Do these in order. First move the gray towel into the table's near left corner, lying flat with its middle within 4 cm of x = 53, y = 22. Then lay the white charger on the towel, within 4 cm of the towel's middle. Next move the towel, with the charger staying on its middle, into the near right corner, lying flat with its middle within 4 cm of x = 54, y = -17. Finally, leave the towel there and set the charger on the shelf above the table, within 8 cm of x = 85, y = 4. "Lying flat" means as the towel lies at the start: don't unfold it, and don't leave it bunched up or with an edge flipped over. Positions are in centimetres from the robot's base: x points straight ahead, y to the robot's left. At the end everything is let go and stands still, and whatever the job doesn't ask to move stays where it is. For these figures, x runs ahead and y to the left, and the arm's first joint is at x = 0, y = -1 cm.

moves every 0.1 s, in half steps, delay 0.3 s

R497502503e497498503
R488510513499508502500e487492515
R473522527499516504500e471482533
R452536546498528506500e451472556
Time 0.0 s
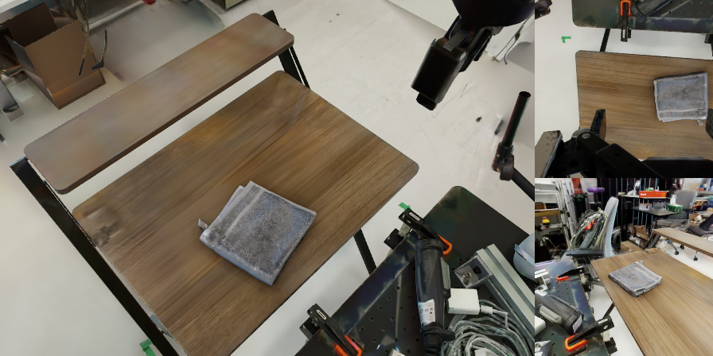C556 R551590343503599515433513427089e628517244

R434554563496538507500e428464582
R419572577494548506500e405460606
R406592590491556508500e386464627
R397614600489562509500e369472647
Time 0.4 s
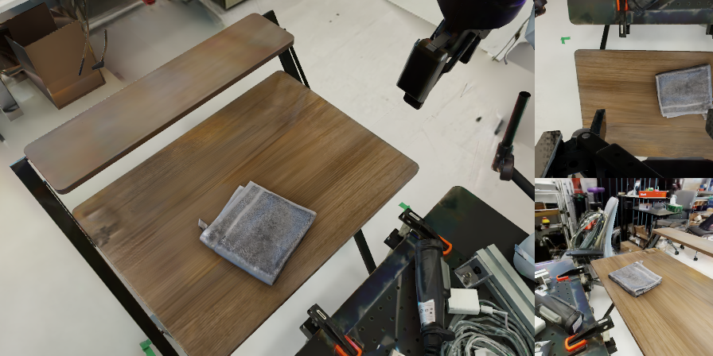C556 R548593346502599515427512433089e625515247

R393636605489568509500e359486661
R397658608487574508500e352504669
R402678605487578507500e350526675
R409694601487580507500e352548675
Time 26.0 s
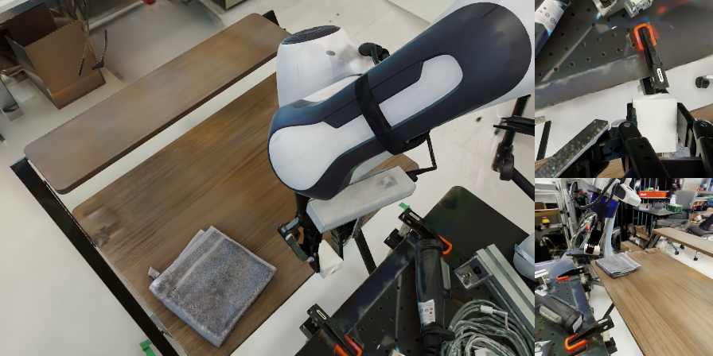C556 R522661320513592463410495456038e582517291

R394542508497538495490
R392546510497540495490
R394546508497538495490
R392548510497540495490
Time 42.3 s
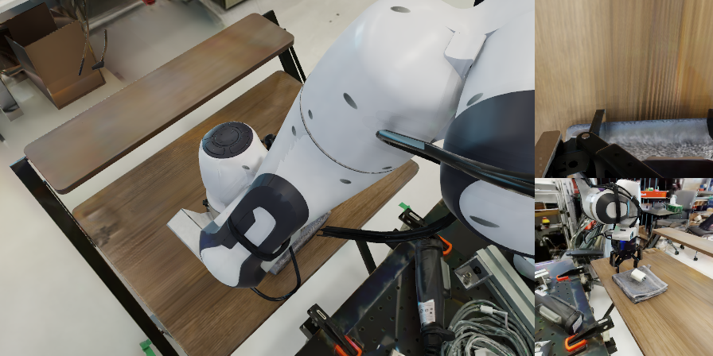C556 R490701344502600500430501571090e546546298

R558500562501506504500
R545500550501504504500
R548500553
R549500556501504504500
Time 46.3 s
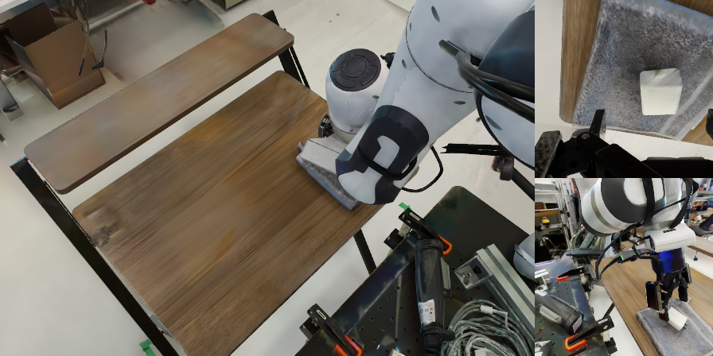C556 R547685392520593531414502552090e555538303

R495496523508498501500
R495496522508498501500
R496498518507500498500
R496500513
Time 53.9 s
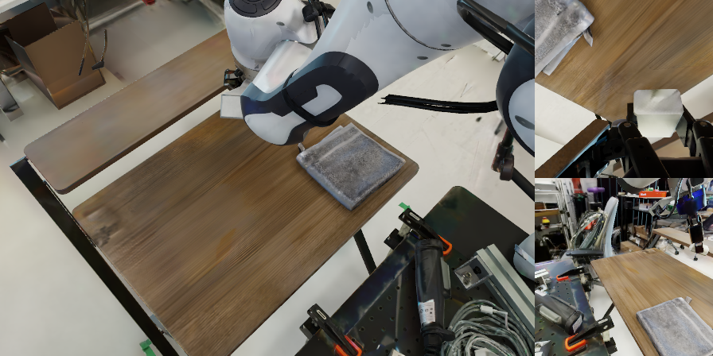C556 R498658407503591541400501506038e556537302

R410490547499480502490
R428492540499486502490
R423496543499484502490
R418498545499482502490
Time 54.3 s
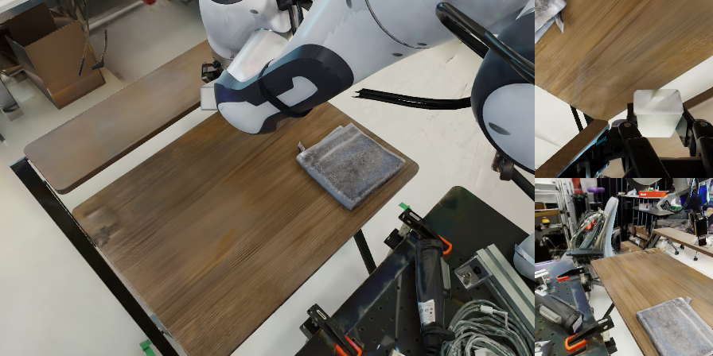C556 R485655410499591541400501497038e554541305

R405498548499478502490
R427500544499482502490
R423504545499484502490
R420506546499484502490
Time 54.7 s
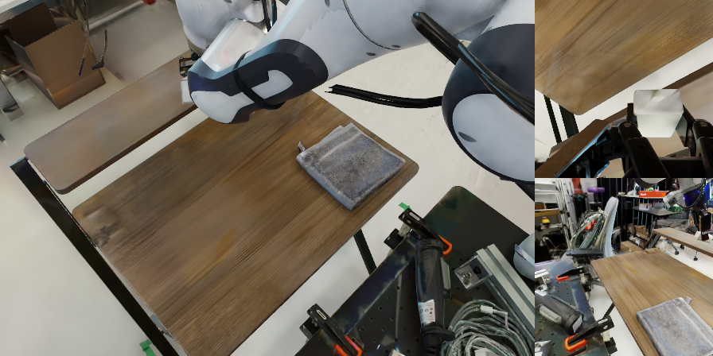C556 R476654413497592540401501489038e552546308

R415506549501484504490
R425506545501486504490
R438516543501488504490
R452522539501490504490
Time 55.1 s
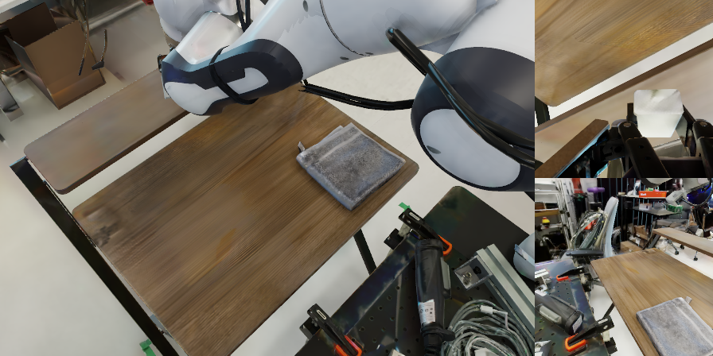C556 R466654416494592539402502481038e549553312

R461526538501492504490
R468524534501494504490
R473518531499496504490
R476514528499496504490
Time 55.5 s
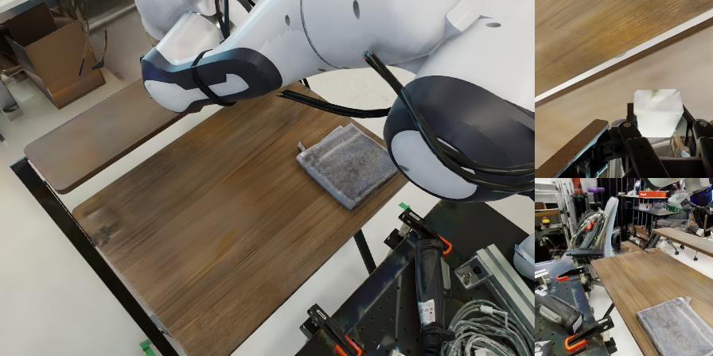C556 R457657418491592539403502475038e546562315

R478510529
R481508527501496504490
R481510527501496504490
R486506525
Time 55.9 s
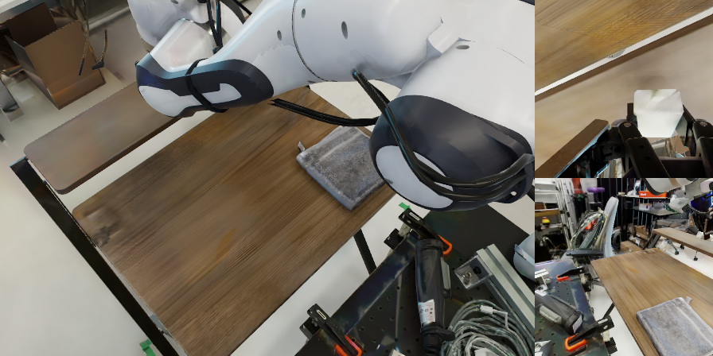C556 R454661420491592539404502472038e545569317

R490502524
R495498522
R498496520
R498496520
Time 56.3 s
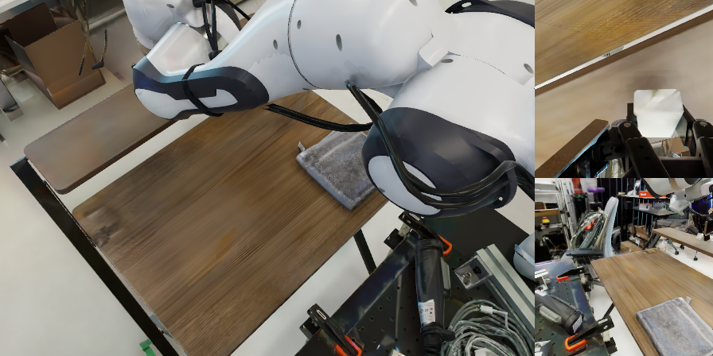C556 R452662420490591539404502471038e544572318

R498496518
R501496517
R500498513
R498500506
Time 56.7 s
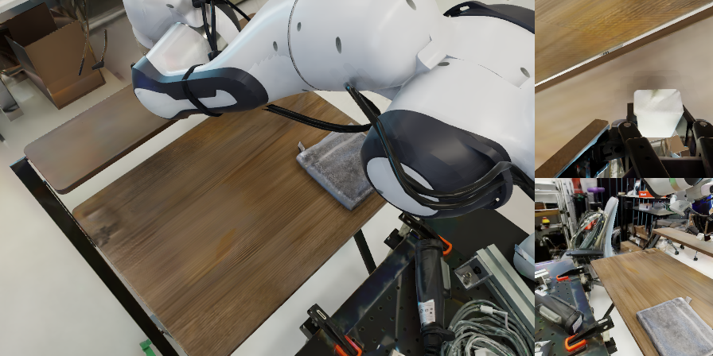C556 R452662421489591539404501471038e545573318

hold
R497502495
R499500496
hold
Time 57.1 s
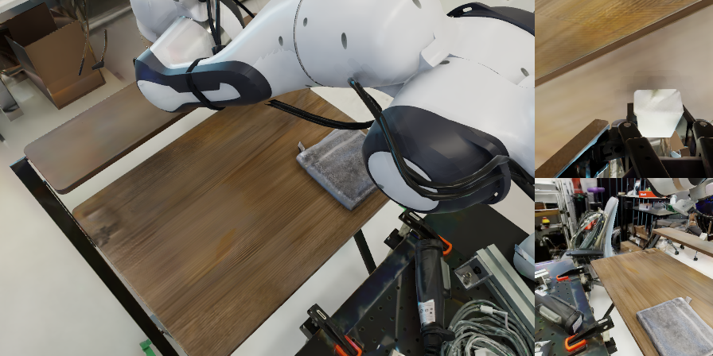C556 R452662424488591539404500471038e545574320

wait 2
R503504499
R503510499
R503516499
R501522498
R500524500
R499522502
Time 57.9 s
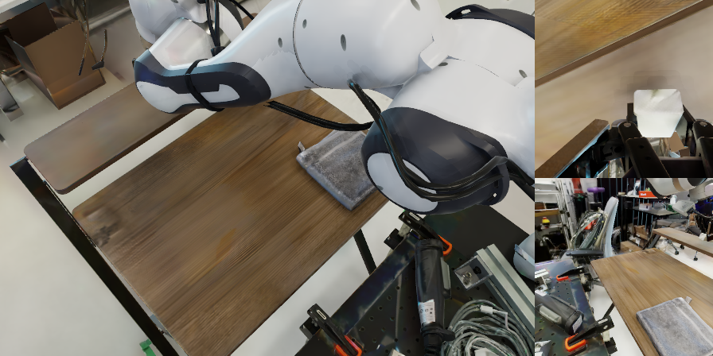C556 R451663423488592539404500471038e545575320

R497520503
R494520505
R494520506
R494524505
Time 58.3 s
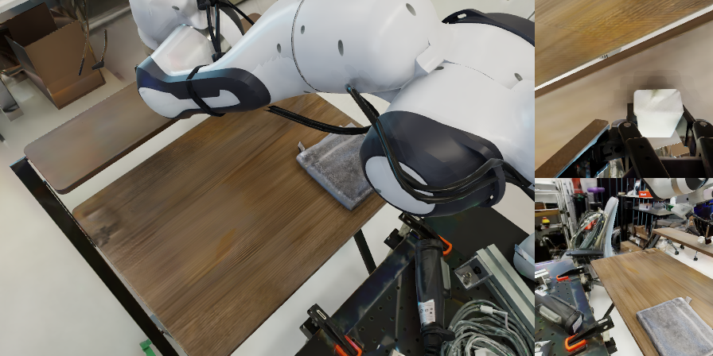C556 R452666422489592538404501471038e545576320

R496530505
R496536505
R500500500500500500490
R500500500
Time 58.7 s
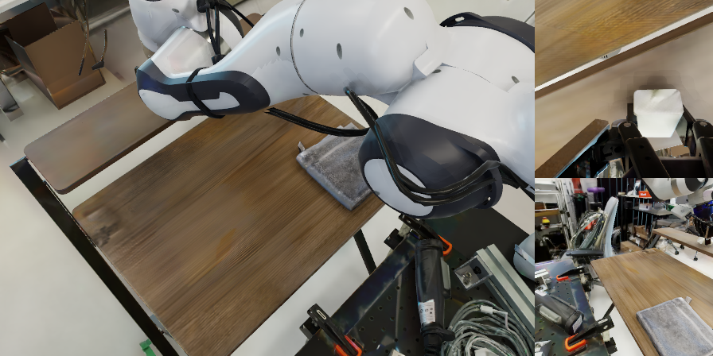C556 R452666422489592538404501470038e545577320

hold
hold
R503500499500500500529
R503498499500500500529
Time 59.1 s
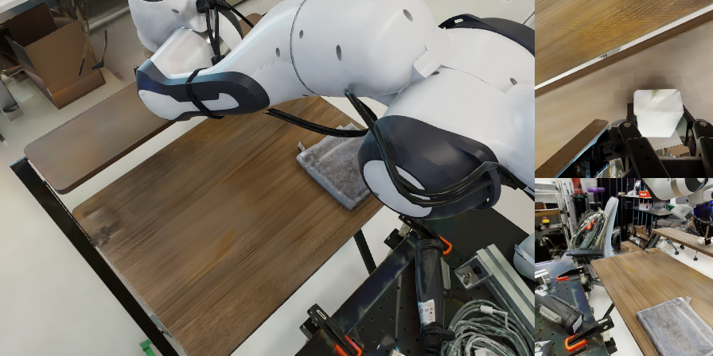C556 R452667423489592538405501470038e545578320

R503494497500500500529
R502488494500500500521
R506458481500500500513
R510428468
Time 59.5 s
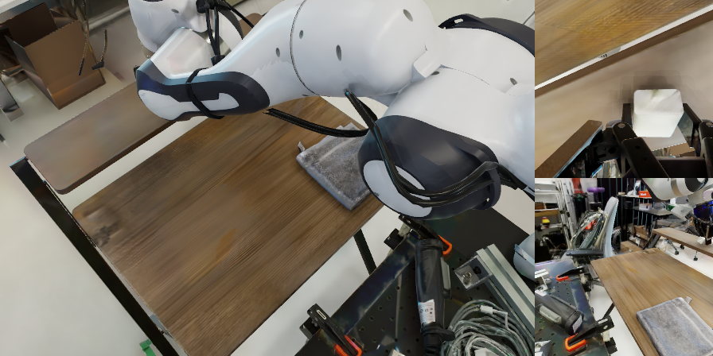C556 R452667423489592538405501470050e545577320

R517396453
R525378441
R531406449
R534444460
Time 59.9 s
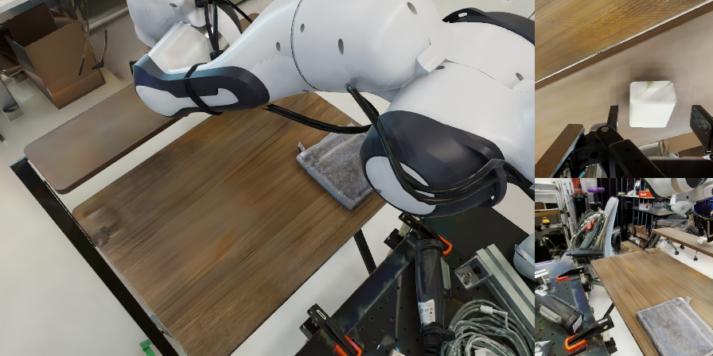C556 R451662422488592538405500470067e545574319

R536482474497502495500
R531504482499502496500
R525508487
R519504491
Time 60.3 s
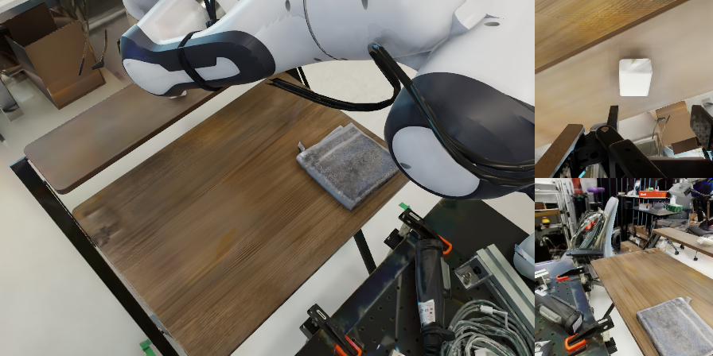C556 R451647416487592538405499469067e547561315

R514498494
R510496495
R505498497
hold
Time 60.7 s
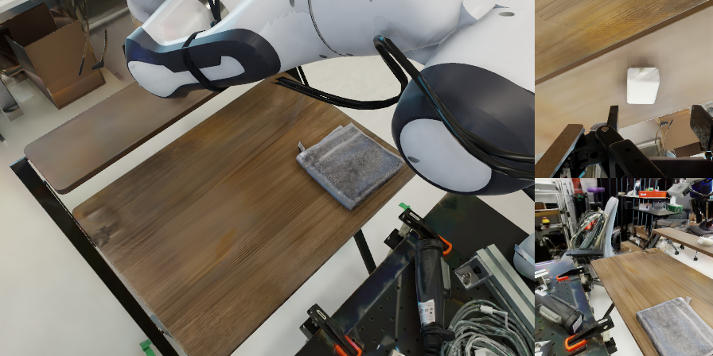C556 R453649415488592537405500469067e548559315

hold
R499502504
R499502504
R497502503
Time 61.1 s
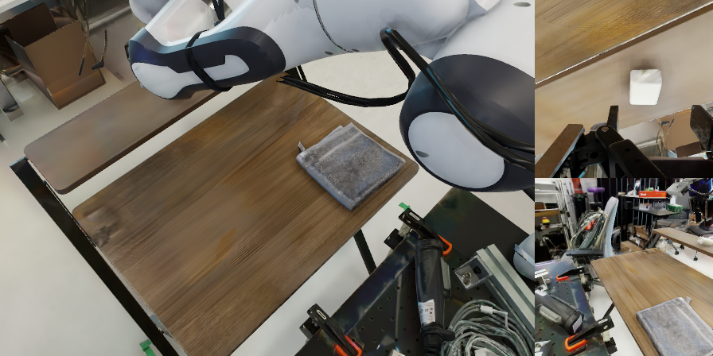C556 R454648414488592537405500470067e548557314

R497500503
R497502503
R497502503
R497502503
R497502503
R497502503
R497502503
R497502503
R497502503
R497502503
R497500503
R497500503
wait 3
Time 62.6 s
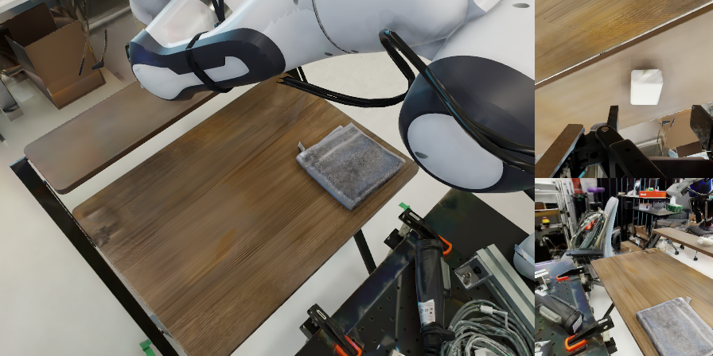C556 R454648415488592538405500470067e548557314

hold
hold
hold
hold
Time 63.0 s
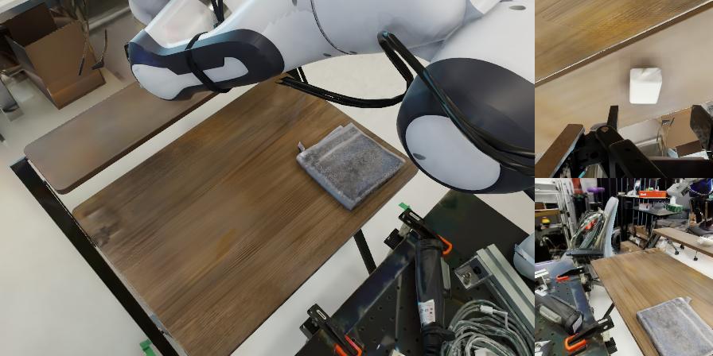C556 R454648415488592538405500470067e548557314

hold
hold
hold
hold
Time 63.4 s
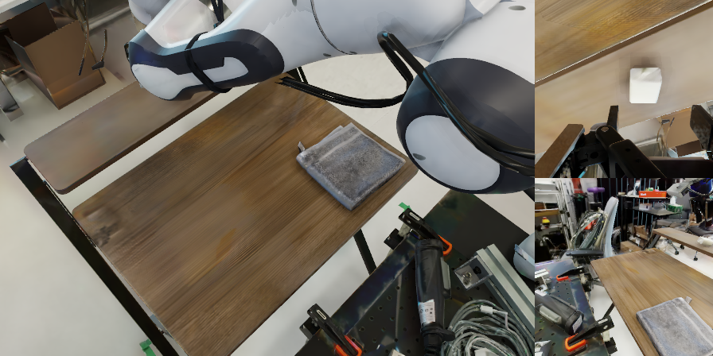C556 R454648415488592538405500470067e548557314

done
